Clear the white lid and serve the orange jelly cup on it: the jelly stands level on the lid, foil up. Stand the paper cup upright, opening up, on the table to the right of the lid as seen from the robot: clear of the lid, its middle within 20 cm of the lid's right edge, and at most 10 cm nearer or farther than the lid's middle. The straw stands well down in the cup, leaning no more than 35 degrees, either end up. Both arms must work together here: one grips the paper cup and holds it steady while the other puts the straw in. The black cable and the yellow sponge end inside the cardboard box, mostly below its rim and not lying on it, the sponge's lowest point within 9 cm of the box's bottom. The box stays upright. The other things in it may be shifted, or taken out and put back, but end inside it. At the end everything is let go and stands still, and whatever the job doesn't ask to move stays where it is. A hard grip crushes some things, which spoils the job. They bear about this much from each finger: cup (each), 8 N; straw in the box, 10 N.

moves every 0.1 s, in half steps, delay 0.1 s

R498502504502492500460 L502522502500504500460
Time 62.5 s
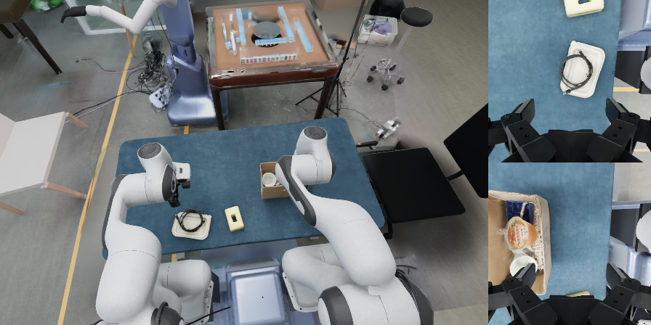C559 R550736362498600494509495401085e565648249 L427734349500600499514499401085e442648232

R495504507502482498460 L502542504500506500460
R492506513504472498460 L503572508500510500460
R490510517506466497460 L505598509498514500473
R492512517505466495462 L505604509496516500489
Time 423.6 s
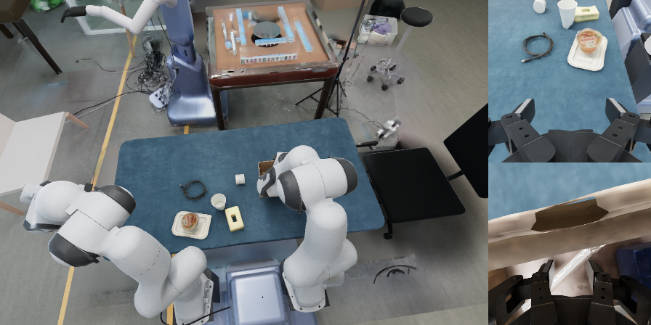C559 R538801402498597523599505485041e547653325 L355760346571570510514500401085e401653295

R504512496504506500500
R504512496504506500500
R503512494502506500500
R503510494
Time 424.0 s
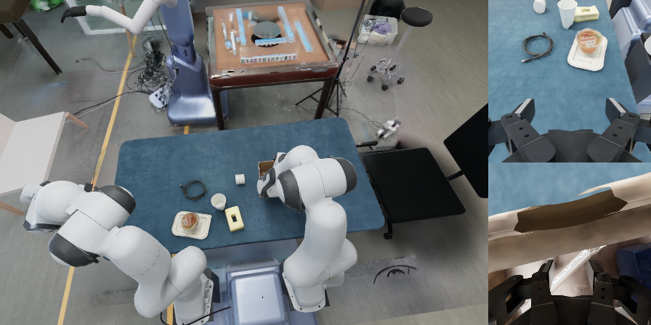C559 R538802402499597524598505483041e547653326 L355760346571570510514500401085e401653295

R498504496
hold
R496496500
R498496500
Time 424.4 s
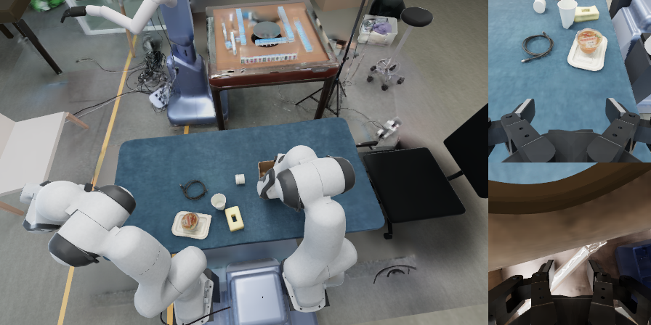C559 R538803402499597524598505482041e546654326 L355760346571570510514500401085e401653295

hold
hold
hold
hold
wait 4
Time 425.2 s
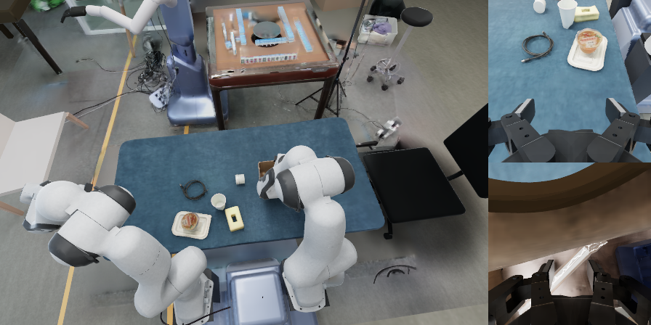C559 R538803402499597525598505482041e546654326 L355760346571570510514500401085e401653295

R498496498
R498494498
R498496498500500500492
R500496498498500500492
R500498496498500500493
R500498496
R500500496
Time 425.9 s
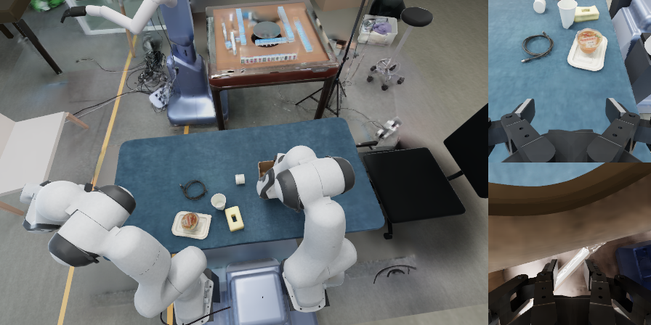C559 R538803402499597525598505482033e546654326 L355760346571570510514500401085e401653295

R501500494
R500500496
hold
hold
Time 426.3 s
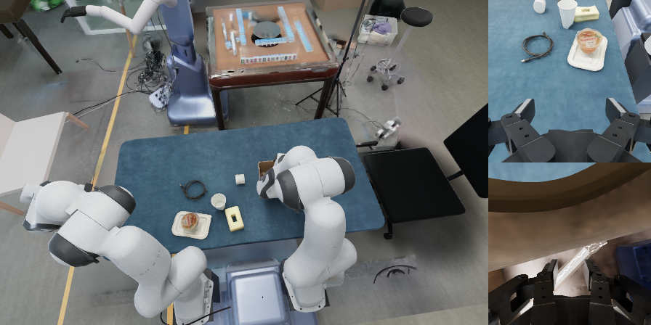C559 R538803402499597524598505482033e546653326 L355760346571570510514500401085e401653295

hold
R498500498500498500500
R496500498500494500500
R492500497500492500500
R490500497500490498500
R488500497498486498500
R488500497498486498500
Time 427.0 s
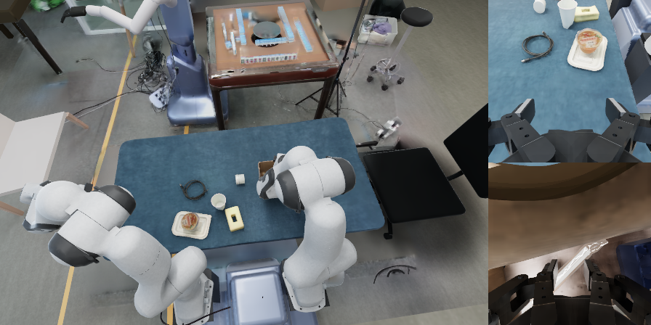C559 R537803401499597524598505483033e546653325 L355760346571570510514500401085e401653295

R490500497498484498500
R490500499498484498500
R490500499500484498500
R488502499500484498500
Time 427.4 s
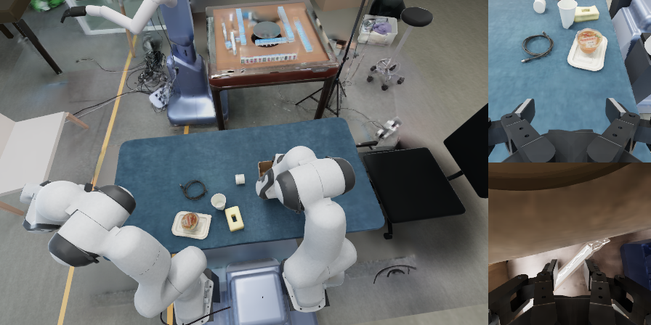C559 R536802400499597523599504487033e546653325 L355760346571570510514500401085e401653295

R488502499498482498500
R488502499498482498500
R488502499498482498500
R490502499498484498500
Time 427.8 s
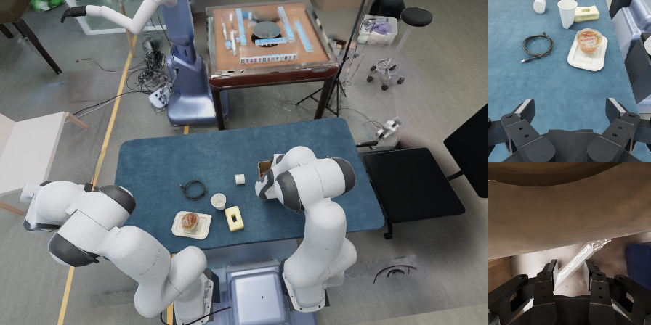C559 R535802400498597522600504492033e546653325 L355760346571570510514500401085e401653295

R490502499498484498500
R492502501498484498500
R490502501498484498500
R490502501498484498500
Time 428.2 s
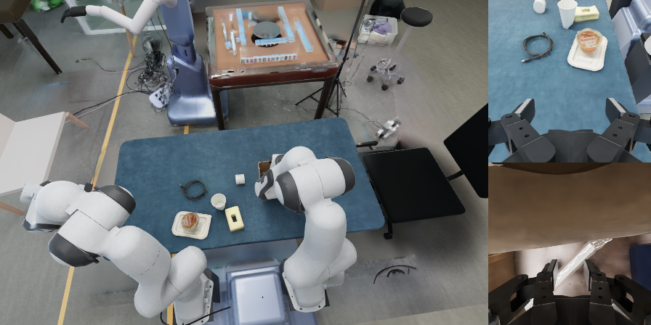C559 R533802399498598521600503496033e546653325 L355760346571570510514500401085e401653295

R494502503500486498500
R496502504500488500500
R498502504500490500500
R500502504500492500500
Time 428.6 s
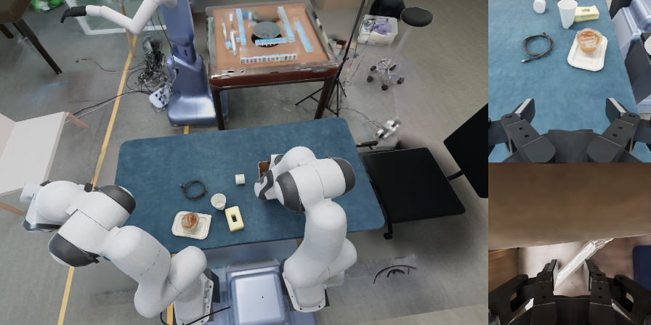C559 R533802399497598521600503499033e546653324 L355760346571570510514500401085e401653295

R500504504500492498500
R500502504500494498500
R500502504
R502502504
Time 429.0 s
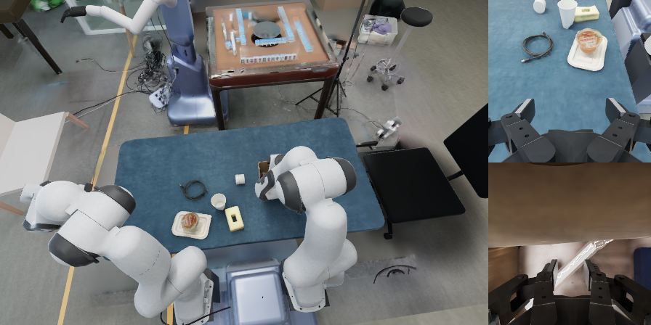C559 R532802399497598521600502502033e547653325 L355760346571570510514500401085e401653295

R502502504
R502502504
R502502504
R502502504
R502504504
R502504504
R500504502
R500504502
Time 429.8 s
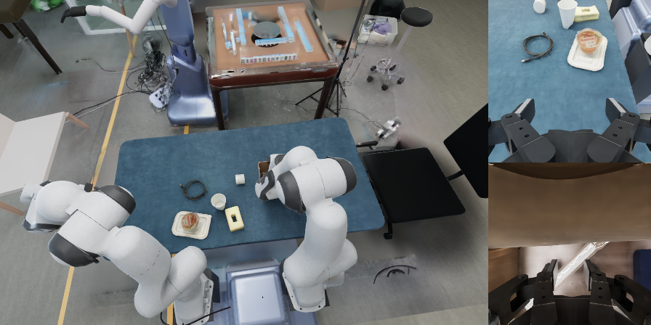C559 R533802400498598521600502502033e547653325 L355760346571570510514500401085e401653295

R500504502
R500504502
R500504500500504500500
R500504500500506502500
R500504500500510502500
R500504500500514502500
R500502500500516502500
R498502500500516502500
R496502500500516502500
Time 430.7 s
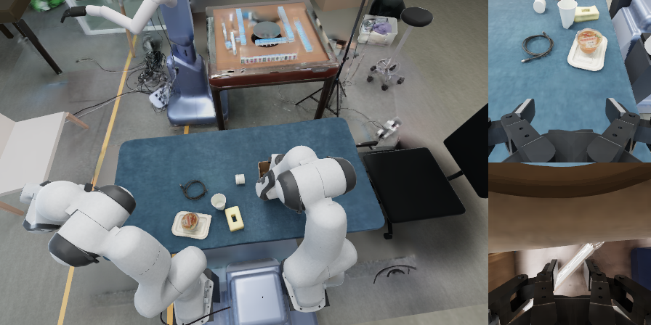C559 R534803400498598521600503497033e546653325 L355760346571570510514500401085e401653295

R494500499500516502500
R496500502502516502500
R498498504502514502500
R500498504504514502500
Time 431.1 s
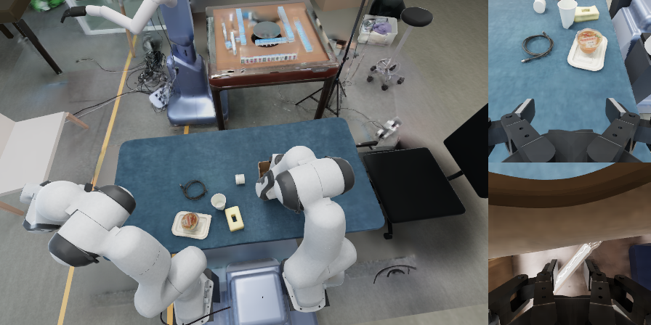C559 R534803400499598521600503491033e546653325 L355760346571570510514500401085e401653295

R499498506504514502500
R501498506504514502500
R499498506504514502500
R499498508506514503500
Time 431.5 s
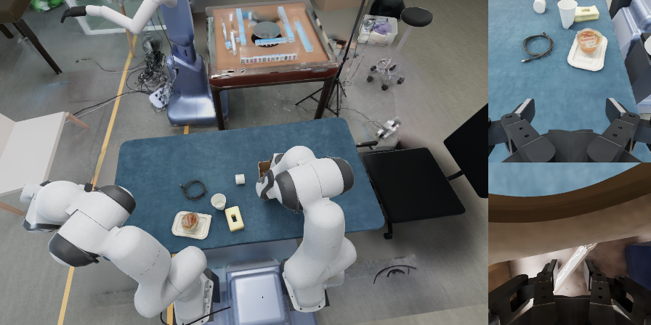C559 R535803401500598521599503487033e545653325 L355760346571570510514500401085e401653295

R499498508506512503500
R495498505506510503500
R494498503506508503500
R494498503506508503500
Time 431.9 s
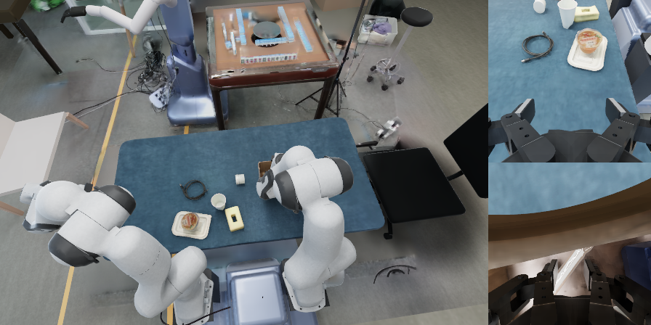C559 R536803401501598522599503485033e545654325 L355760346571570510514500401085e401653295

R492498503504508502500
R494498501504508502500
R494500501504506502500
hold
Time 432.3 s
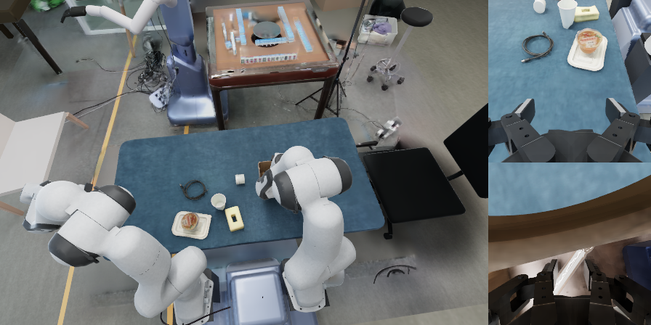C559 R535803402500597523598504482033e544654325 L355760346571570510514500401085e401653295

hold
hold
R502500496
R500500496
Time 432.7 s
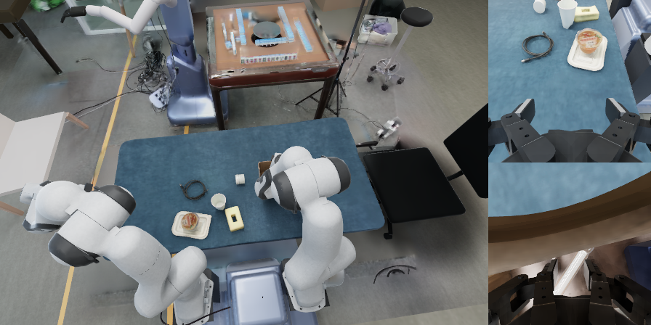C559 R535803402500597524598504481033e543654326 L355760346571570510514500401085e401653295

hold
hold
hold
hold
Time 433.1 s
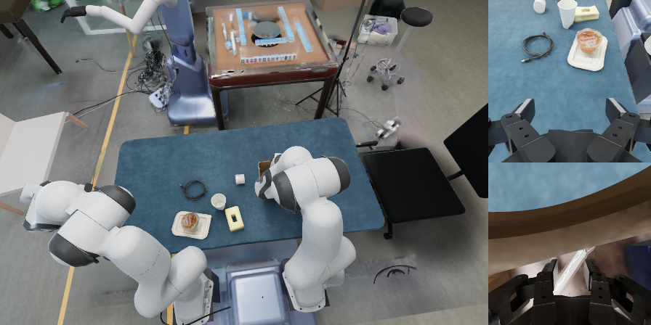C559 R535803402500597524598504481033e543654326 L355760346571570510514500401085e401653295

hold
R500498498
R500496496498498502500
R500496496498498502493
R500496496498498502493
R498498496500498502493
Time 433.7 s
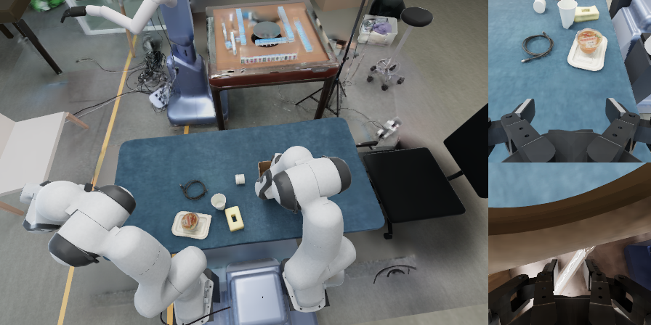C559 R536803402500597524598505481026e544654326 L355760346571570510514500401085e401653295

R494498497
R494498497
R492498497
R492498497
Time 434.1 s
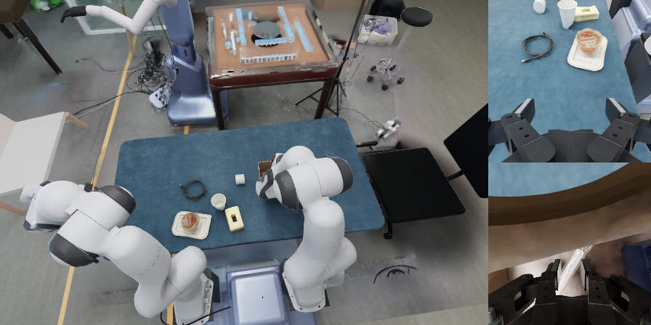C559 R536803402499597524598505482025e545654326 L355760346571570510514500401085e401653295

R494498497
hold
R504498500
R504498500498500500500
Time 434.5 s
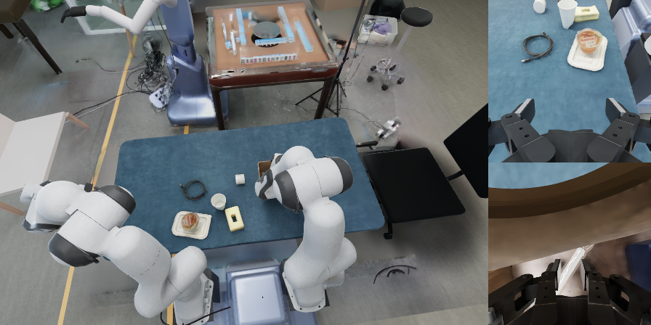C559 R535803402499597524598505483025e545654326 L355760346571570510514500401085e401653295

R502498498498498500500
R500498498498496500500
R498498498498492500500
R496498498498490502500
R494498497498490502500
R494498497498490502500
R494498497498490500500
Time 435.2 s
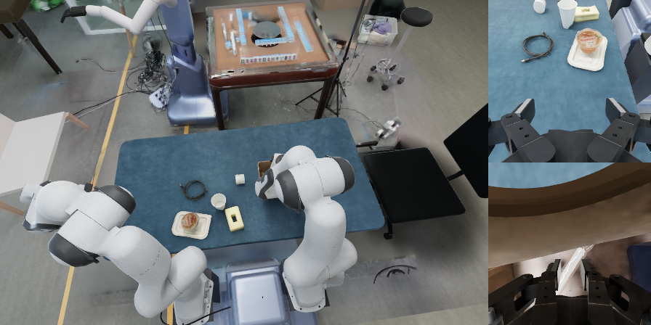C559 R534803401497597523599506487025e546654326 L355760346571570510514500401085e401653295

R492498497498488500500
R492498497498488500500
R492498497498488500500
R494498497498488500500
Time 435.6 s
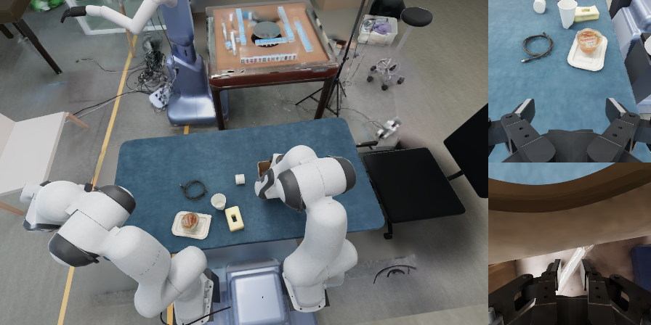C559 R533803401496597523599506491025e547653326 L355760346571570510514500401085e401653295

R496498498498488500500
R496500498498488500500
R496500498498488500500
R496498498498488500500
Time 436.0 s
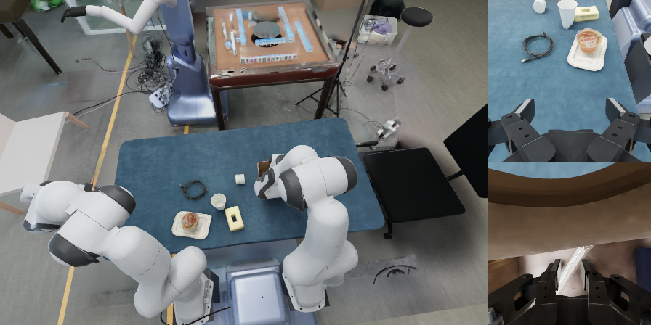C559 R532803401495597523600507494025e548653327 L355760346571570510514500401085e401653295

R494500497498486500500
R492500497498486500500
R494500497498486500500
R496500498496486500500
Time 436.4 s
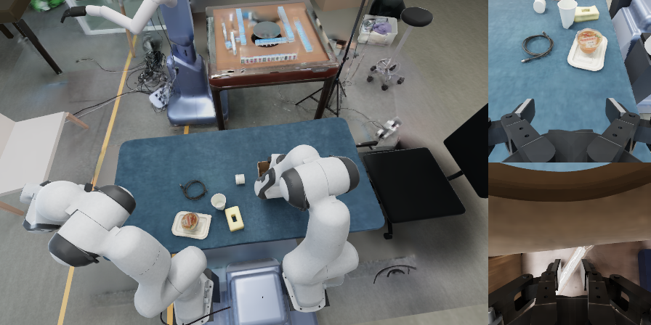C559 R530803400493597522600508499025e550653327 L355760346571570510514500401085e401653295

R500500500498490500500
R502500500498492500500
R504500500498494498500
R506500501498494498500
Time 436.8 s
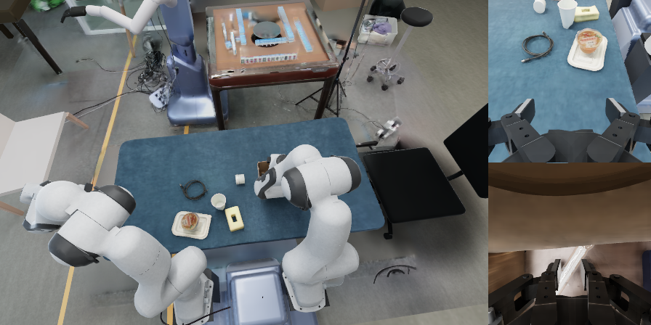C559 R530803400492597522600509500025e551653327 L355760346571570510514500401085e401653295

R506500501498494498500
R506500501498494498500
R506500503
R506500503
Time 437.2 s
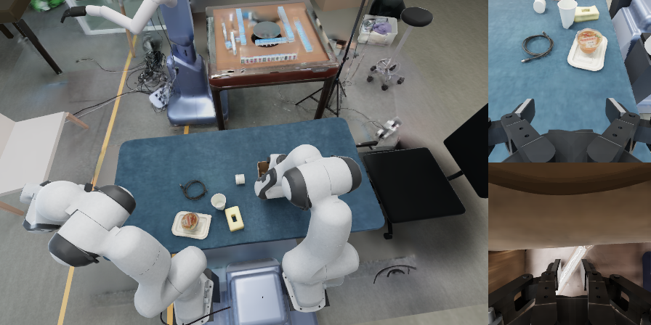C559 R530803400492597522600508503025e551653327 L355760346571570510514500401085e401653295

R506500503
R504500502
hold
R498500504
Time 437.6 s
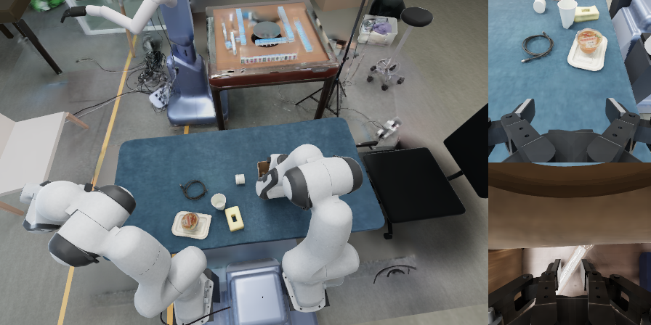C559 R531803400492597521600507503025e552653327 L355760346571570510514500401085e401653295

R496500504
R496500504
R496500504
R496500504
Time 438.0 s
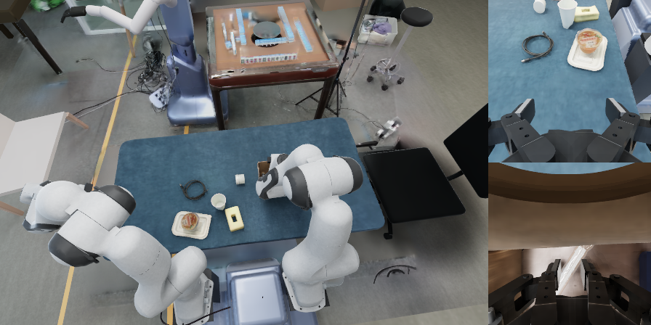C559 R531803400492598521600508503025e552653327 L355760346571570510514500401085e401653295

R498500502
hold
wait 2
R498500500500504500500
R498500500500508500500
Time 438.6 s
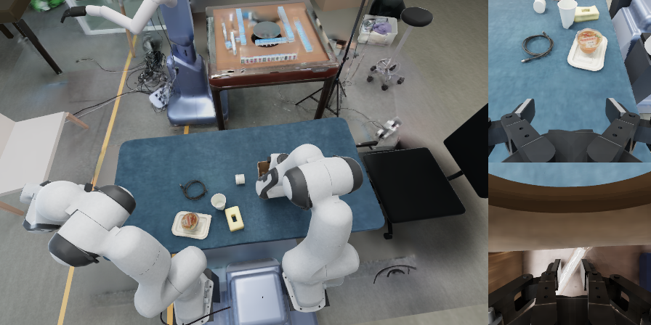C559 R530803400492597521600508503025e551653327 L355760346571570510514500401085e401653295

R498500500498512500500
R500500500498516500500
R502500500500518500500
R504500502500518500500
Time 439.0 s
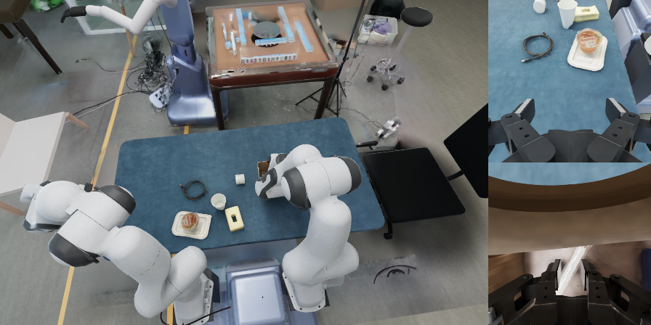C559 R530803400493598521600508496025e550653327 L355760346571570510514500401085e401653295

R504500502500518500500
R504500502500518500500
R504498502500520502500
R502500500500520502500
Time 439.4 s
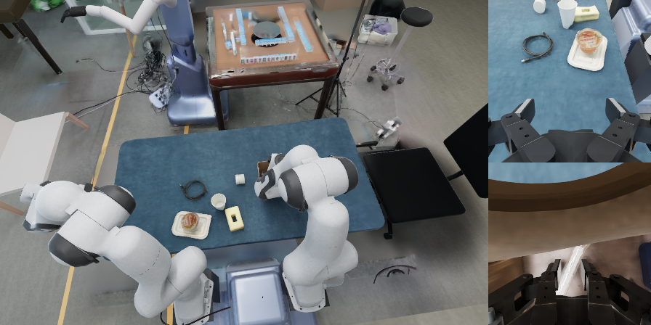C559 R530803400495598521599508488025e548653326 L355760346571570510514500401085e401653295

R502500500500520502500
R504500500498522502500
R502500500498520502493
R502500502500520502493
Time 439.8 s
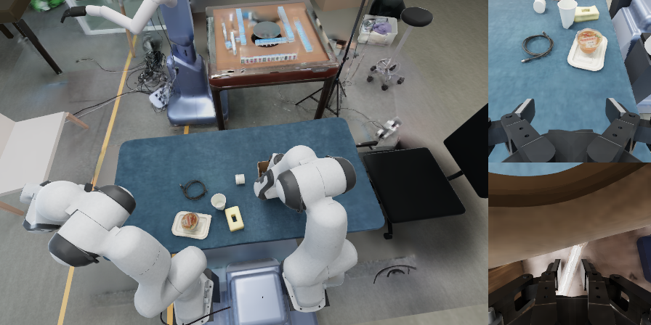C559 R530803400496598521598508479025e546653325 L355760346571570510514500401085e401653295

R502500502500520500493
R502500502500518500500
R502500502500518500500
R502502502500518502500
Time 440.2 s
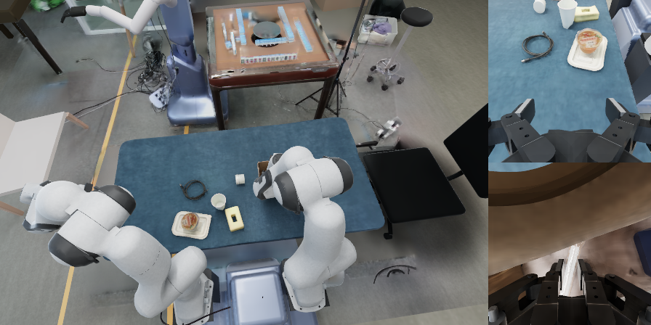C559 R530802400498598521596508472018e544653325 L355760346571570510514500401085e401653295

R502502502500518502500
R504504502500516502500
R504504502500516500500
R504504502500516500500
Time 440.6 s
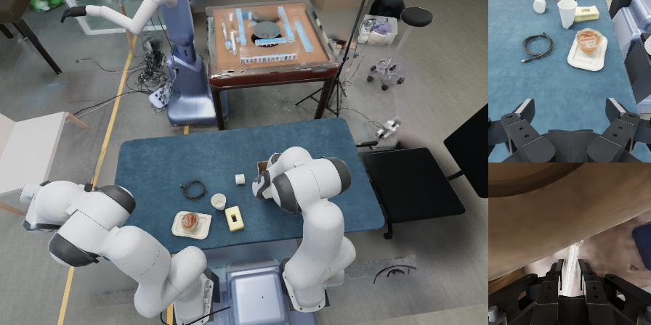C559 R530802400499598521594509466018e543653324 L355760346571570510514500401085e401653295

R502504502500518500500
R502506502500516502500
R502506504500512502500
R504506504500508500500
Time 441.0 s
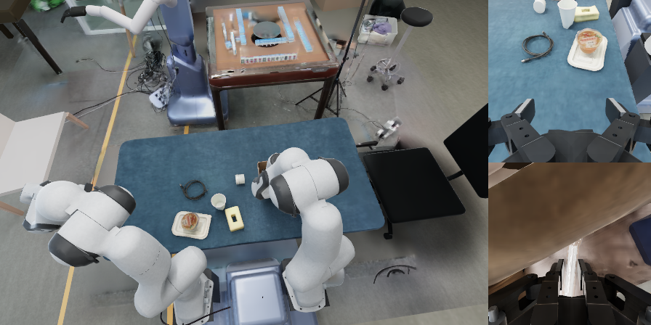C559 R530802400500598521591509460018e542653323 L355760346571570510514500401085e401653295

R504506504500506500500
R504508502
R502508502
R502508502
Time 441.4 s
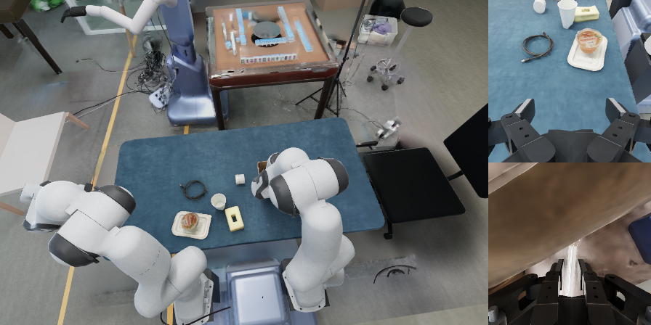C559 R530802401500598521590509458018e541653323 L355760346571570510514500401085e401653295

R502506502
R504504504
R504502502
R504500502
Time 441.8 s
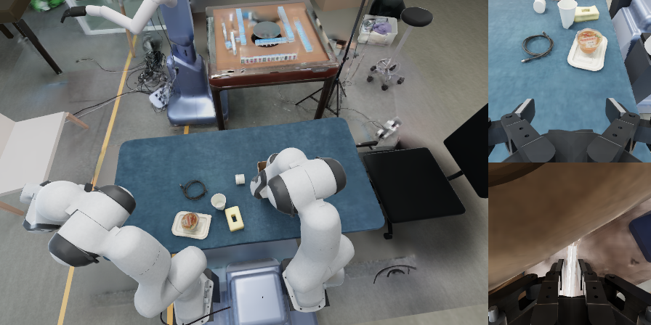C559 R530803401500598521590509457018e540654324 L355760346571570510514500401085e401653295

hold
hold
hold
hold
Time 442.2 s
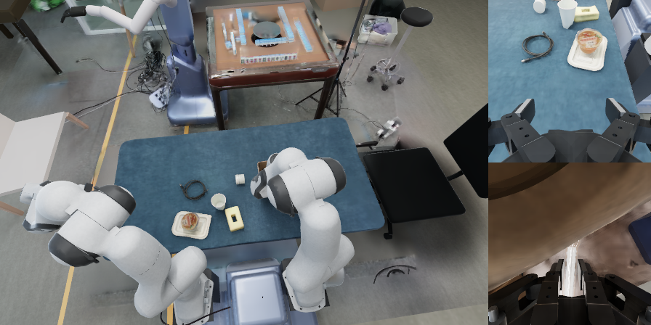C559 R531803401501598521590509458018e540654324 L355760346571570510514500401085e401653295

hold
R500500500502502500500
hold
hold
R500502500502504500500
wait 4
